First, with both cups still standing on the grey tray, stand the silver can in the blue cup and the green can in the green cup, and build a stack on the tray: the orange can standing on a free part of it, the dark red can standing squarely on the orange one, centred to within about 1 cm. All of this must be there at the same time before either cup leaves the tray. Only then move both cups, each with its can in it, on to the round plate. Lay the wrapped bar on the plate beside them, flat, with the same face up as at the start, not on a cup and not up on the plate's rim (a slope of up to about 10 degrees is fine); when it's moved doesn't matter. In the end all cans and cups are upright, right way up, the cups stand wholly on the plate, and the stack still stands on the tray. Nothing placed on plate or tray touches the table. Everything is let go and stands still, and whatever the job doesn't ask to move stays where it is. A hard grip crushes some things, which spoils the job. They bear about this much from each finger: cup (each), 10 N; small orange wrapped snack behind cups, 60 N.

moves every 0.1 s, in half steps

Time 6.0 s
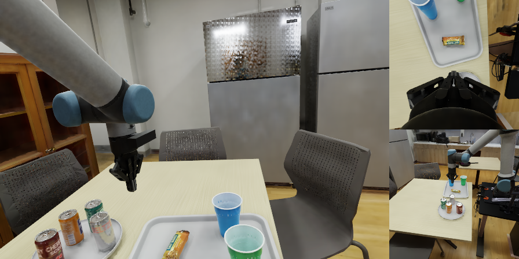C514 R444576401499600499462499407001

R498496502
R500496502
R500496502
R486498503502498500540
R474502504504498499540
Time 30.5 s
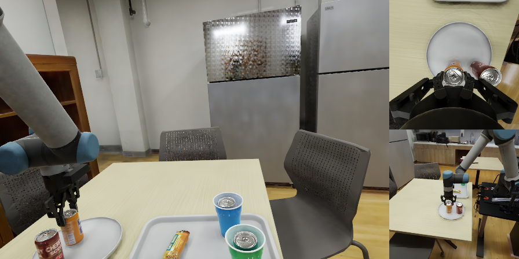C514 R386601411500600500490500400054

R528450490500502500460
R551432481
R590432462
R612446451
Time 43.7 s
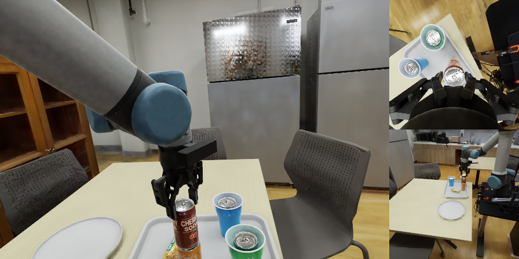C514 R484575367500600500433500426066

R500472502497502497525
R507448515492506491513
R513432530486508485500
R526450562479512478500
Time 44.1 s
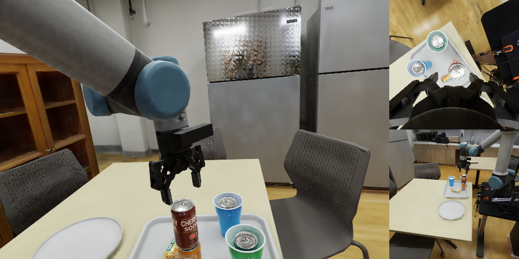C514 R485567370506600494430500429085

R532480581474514475500
R539524602465520469500
R539548606459522464500
R540568608453524461500
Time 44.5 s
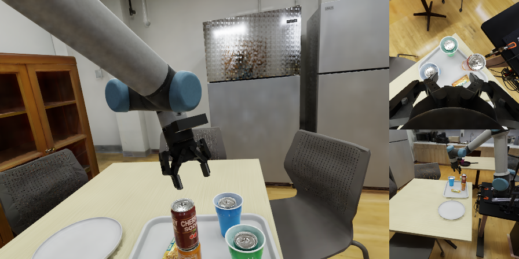C514 R492572388524592470421500438085

R539570604451524464500
R539572604450526466500
R539574604448526468500
R539576602451524472500
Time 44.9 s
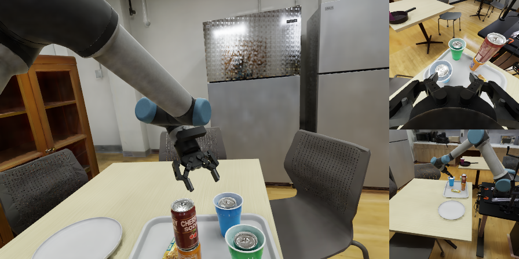C514 R499585407534571438412500452085

R538578598454522477500
R534570581466516483500
R531560567473512487500
R522542534486506493500
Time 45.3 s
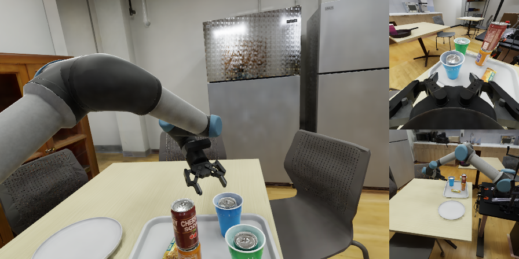C514 R505597421534552421408500461085

R516530517493504497500
R509514502
R506506501
hold
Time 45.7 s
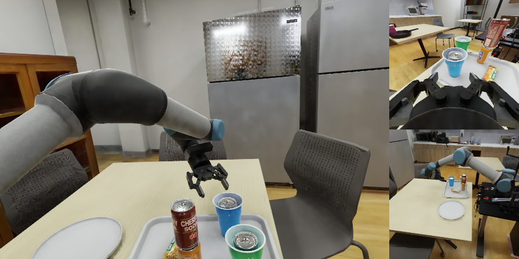C514 R506600422533550420408500461085

hold
hold
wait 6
R503508487
R507516474
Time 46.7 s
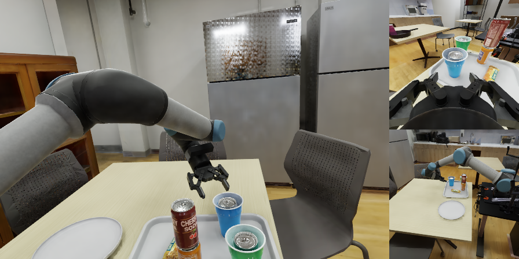C514 R507601421533550420408500462085

R518534441
R528544420
R533544415
R533536427
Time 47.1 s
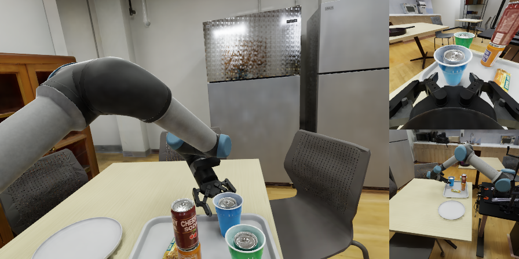C514 R511610407533550420408499462085

R524522450
R517514466
R507500486
R505494495
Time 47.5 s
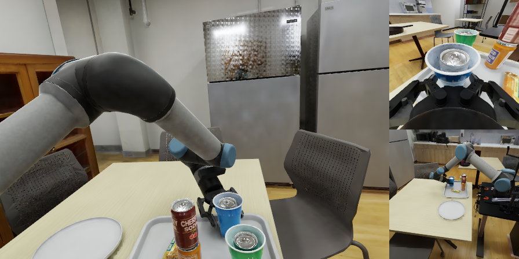C514 R514614401533550420408499462085

R502490502
R502490502
R502490502
R502490502
R500494502
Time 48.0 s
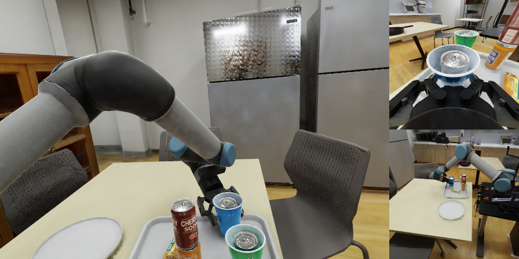C514 R514613401533550420408500462085

hold
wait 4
R500490500500500500491
R500480500500500500491
R500468500500500500491
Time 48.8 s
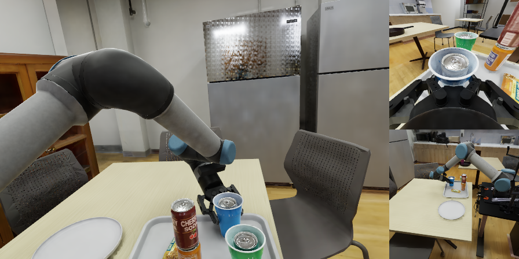C514 R514610402533550420408500462076

R500462500
R500448500
R500436500
R500442500
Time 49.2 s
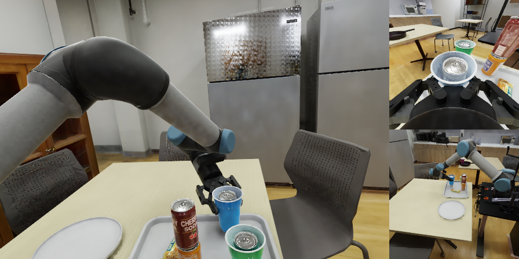C514 R514601402533550420408500462076

R500458500
R500480498
R500492500
hold
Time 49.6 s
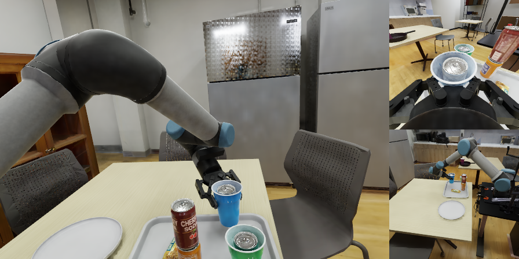C514 R514597402533550420408500462076

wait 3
R490500502
R479500507
R452500516500502500500
R431500523500504500500
R399498532500508500500
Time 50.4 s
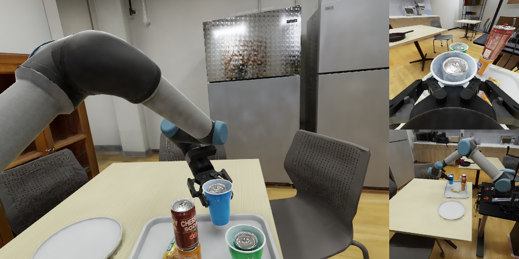C514 R505596404531550419407500464076

R379500536500512500500
R363502538500516500500
R360504534500516500500
R356504527500518500500
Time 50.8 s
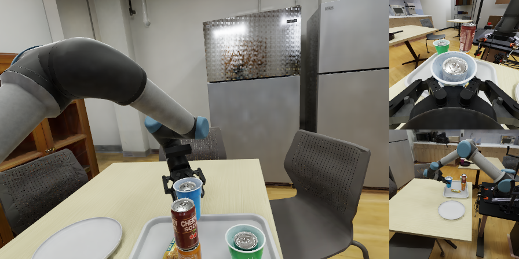C514 R482596411524550417404500473076

R357504521498518500500
R355504513498520500500
R355504509498520500500
R354504495500520500500
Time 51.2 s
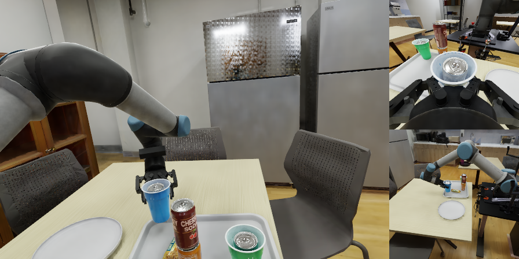C514 R456596413513550414401500485076

R356502486500520500500
R360500469500520500500
R362498458500520500500
R370498438500520500500
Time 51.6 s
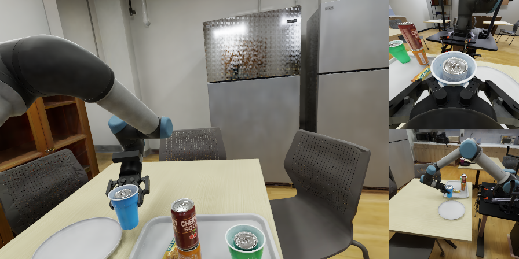C514 R431596407502550413400499498076

R376498429500518500500
R381502422500518500500
R381508422500516500500
R395520429500514498500
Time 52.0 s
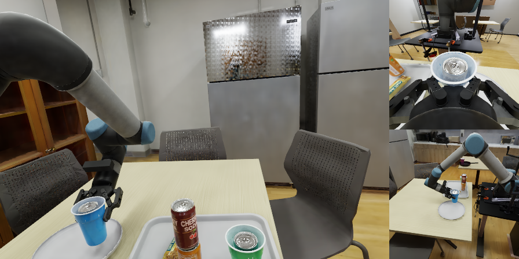C514 R410597393492550414400499509076

R406528436500510498500
R438540458
R460546474
R484546491
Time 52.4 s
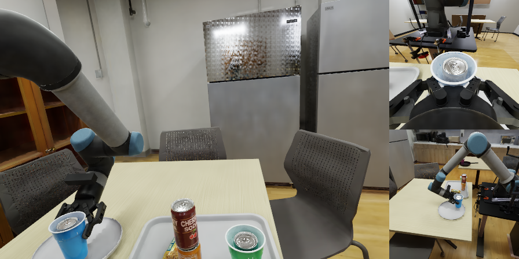C514 R399604386489550414401500512076

R490540494
R495532497
R497528497
R497520497
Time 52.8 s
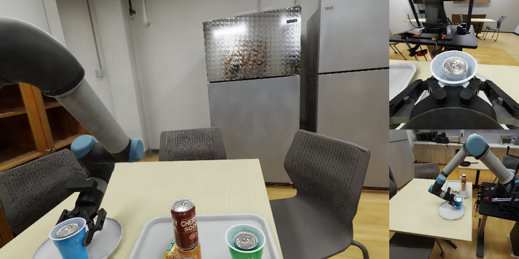C514 R399608386490550414401500512076

R497512497
R495506497
R497506497
R497506497
R498506498
R498504498
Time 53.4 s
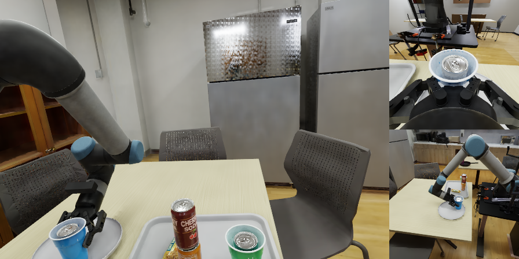C514 R399609385490550414401500512076

hold
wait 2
R500500500500502500509
R500498500500502500509
R500492510500500500509
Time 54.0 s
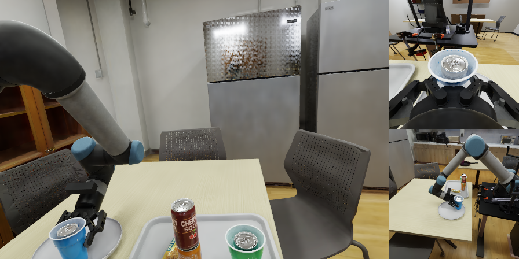C514 R398610385489550414401500513084

R503486522
R507462550
R511442569
R510416565
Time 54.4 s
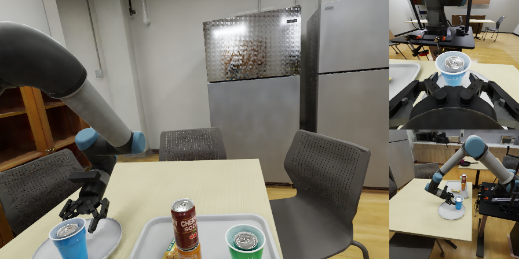C514 R399602394489550414401500512085

R508408547
R531416520
R555432507
R601460492
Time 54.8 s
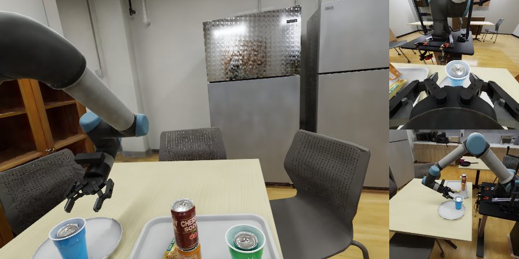C514 R406589398490549414401500512085

R627476491
R648494486
R648500486
R650508486
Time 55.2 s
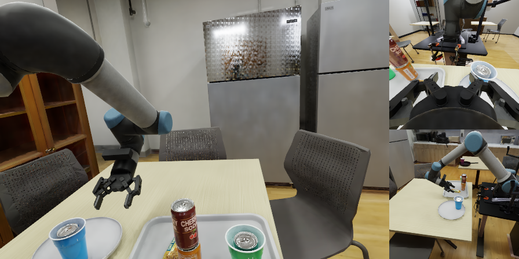C514 R431589395490549414401500512085

R650510486
R650512486
R650514486
R650514486
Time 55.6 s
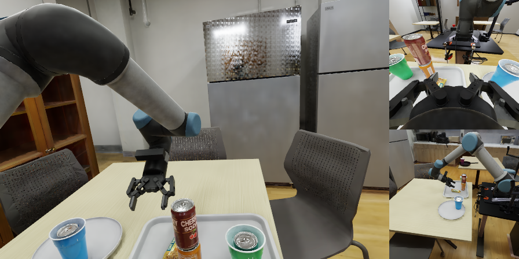C514 R458591393490549414401500512085

R650516486
R650516486
R650516486
R650516484
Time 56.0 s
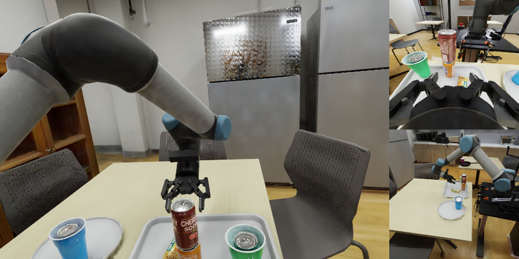C514 R484594390490550414401500512085

R650516484
R646516483
R639516482
R616516479
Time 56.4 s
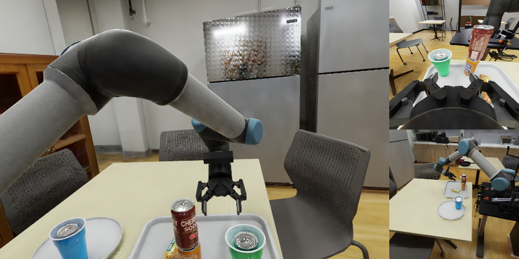C514 R510597387490550414401500512085

R595516477
R558514477
R539512479
R515506486
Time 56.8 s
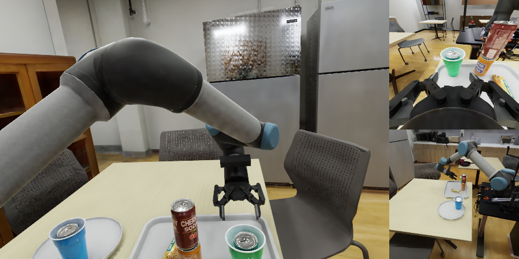C514 R519600384490550414401500512085

R510502492
R503500497
R503500497
R503500497
R503500497
hold
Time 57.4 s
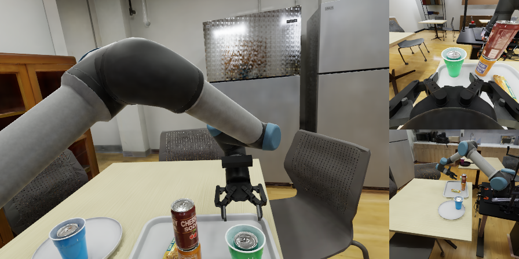C514 R520600383489550414401500512085

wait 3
R499508484
R496514470
R492532436
R490542414
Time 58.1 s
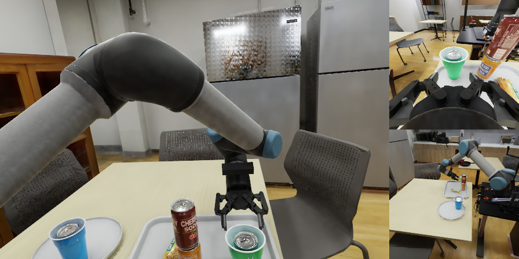C514 R519605376489549414401500512085

R488546408
R491538420
R496524446
R498516462
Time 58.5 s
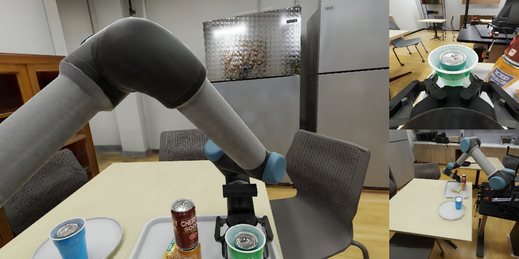C514 R517612362489549414401500512085

R501502485
R501496496
R502492502
R502492502
R502492502
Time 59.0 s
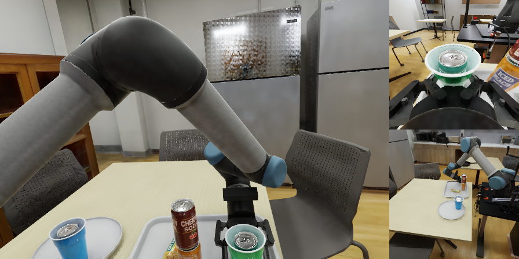C514 R517613360489549414401500512085

R503492503
R502494502
hold
hold
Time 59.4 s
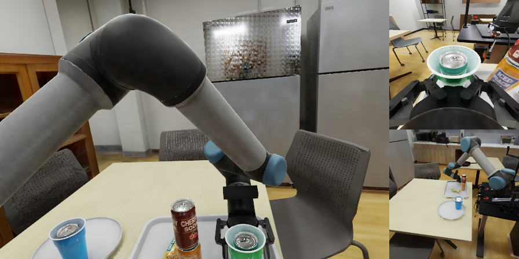C514 R517612361489550414401500512085

hold
hold
R500490500500500500491
R500480500500500500491
R500468500500500500491
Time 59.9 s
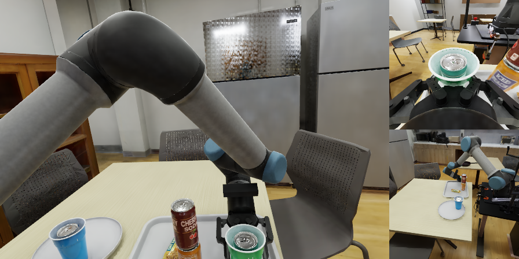C514 R517610361489550414401500512076

R500464500
R498448500
R498436500
R498442500
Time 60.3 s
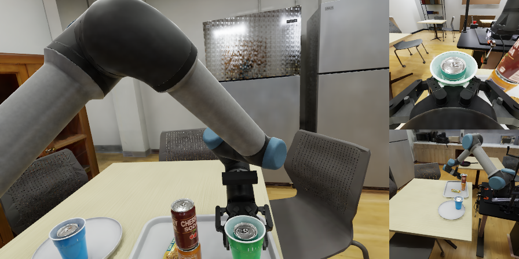C514 R517601361489550414401500512076

R498458500
R500480500
R500492500
hold
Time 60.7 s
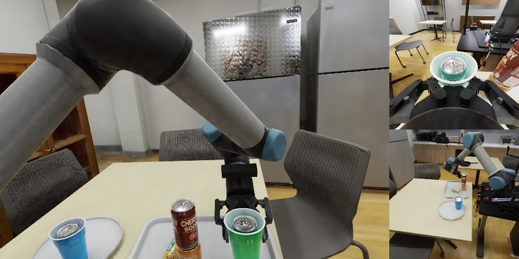C514 R517597361489550414401500512076

hold
R498490500
R498478500
R497448505
R493426508
R481402527
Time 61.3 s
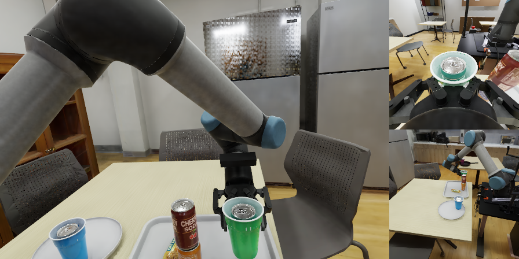C514 R517587361489549414401500512076

R470394541
R449408568
R436430581
R420466603
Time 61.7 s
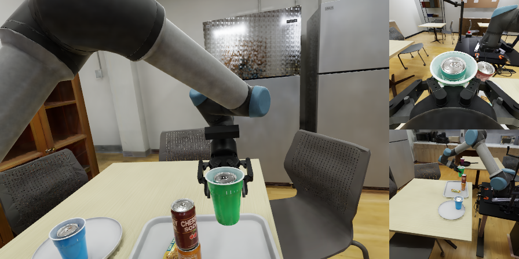C514 R508572373489550414401500513076

R414490611
R408518614
R405528611
R399538602
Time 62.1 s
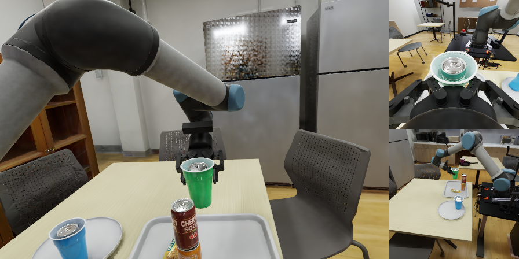C514 R491573393489550414401500513076

R394540595
R385540582
R377540576
R370542559
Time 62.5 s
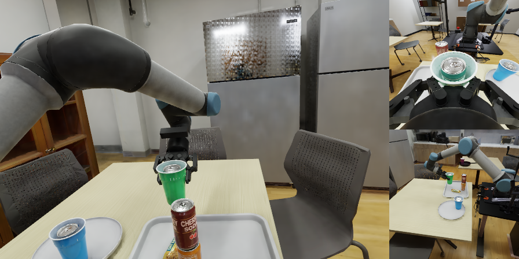C514 R471579408489550414401500512076

R365542548
R359542531
R358540523
R357542509
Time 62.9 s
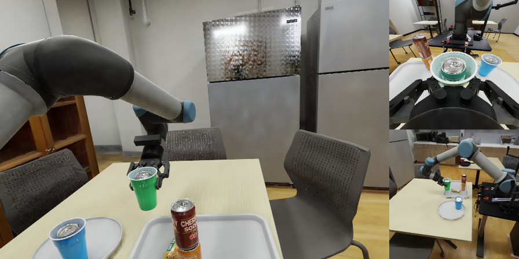C514 R446585414489550414401500512076

R355542503
R356546496
R358546498
R372556497
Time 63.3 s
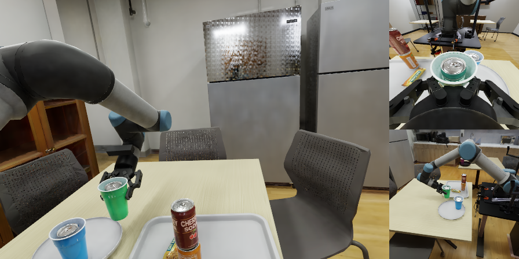C514 R421592414489550414401500512076

R387562496
R421566497
R448568495
R479560496
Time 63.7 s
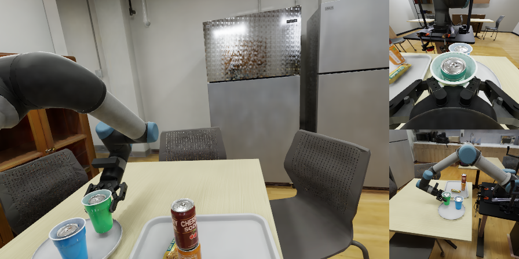C514 R408603414489550414401500512076

R489550496
R495538497
R495534497
R495522497
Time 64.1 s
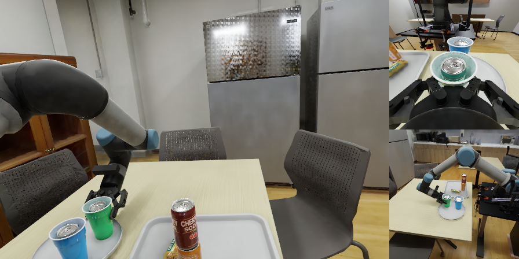C514 R408608414489550414401500512076

R495514497
R495508497
R495508497
R498506498
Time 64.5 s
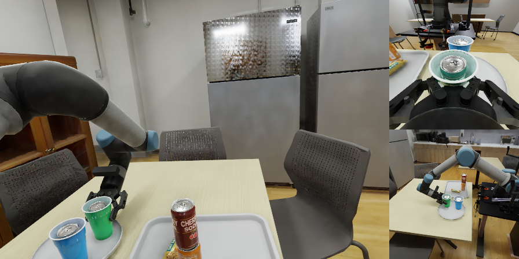C514 R407609414489550414401500512076

R498504498
hold
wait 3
R500500500500500500509
R500500500500500500509
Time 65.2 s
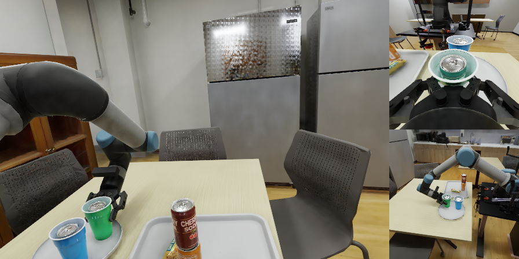C514 R407610413489550414401500512080

R503492512500500500509
R504484526
R508458554504494501500
R511440571506486501500
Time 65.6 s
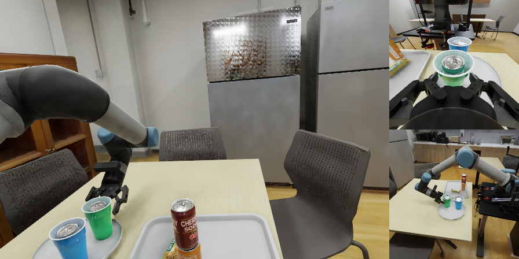C514 R408605419491551414401500510085

R512424563513464501500
R509422543516448501500
R515430513519444502500
R523440501519450502500
